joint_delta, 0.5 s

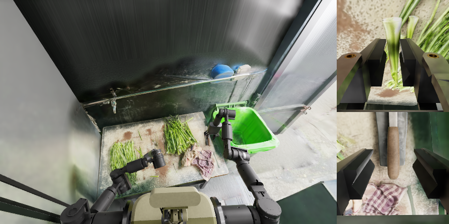R joints -27 88 106 -39 -14 100 -6, 597 -367 88, 0 0 -100, -9 -100 0, 44. L joints 32 105 -20 -73 -27 118 75, 453 184 65, 29 33 -90, -60 79 9, 15. Camera -60 30 1245, 64 -4 -77, -5 -100 1

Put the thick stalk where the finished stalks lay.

R500500500500500500500502 L510499564434489460565501
